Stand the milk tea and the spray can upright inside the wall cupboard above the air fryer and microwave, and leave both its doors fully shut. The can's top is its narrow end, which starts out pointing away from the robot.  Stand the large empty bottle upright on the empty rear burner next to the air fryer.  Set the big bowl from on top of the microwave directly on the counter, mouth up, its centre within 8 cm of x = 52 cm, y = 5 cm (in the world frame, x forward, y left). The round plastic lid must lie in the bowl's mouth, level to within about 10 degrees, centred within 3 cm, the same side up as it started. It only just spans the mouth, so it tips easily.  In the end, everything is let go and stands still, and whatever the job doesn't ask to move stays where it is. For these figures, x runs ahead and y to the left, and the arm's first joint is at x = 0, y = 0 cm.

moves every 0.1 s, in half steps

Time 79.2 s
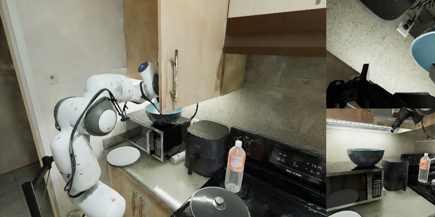C520 R523580528556558559419553525088e436555386

R484582493480476496500
R485582494481476494500
R485586494481476494500
R487588494483476495500e518500495
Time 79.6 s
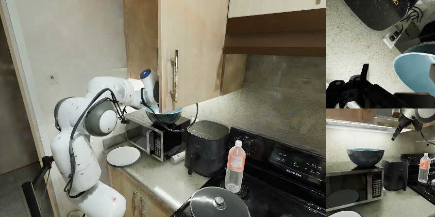C520 R521594527551564557418557509088e436555385

R488590497483476495500e521500498
R494564499488484497500
R495566502489484495500
R496570505489482495500
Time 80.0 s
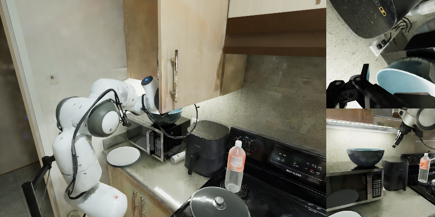C520 R519606525547568556419559496088e438555385

R495582507487480494500
R497568507489484495500
R497572507488484497500
R497576507486482496500
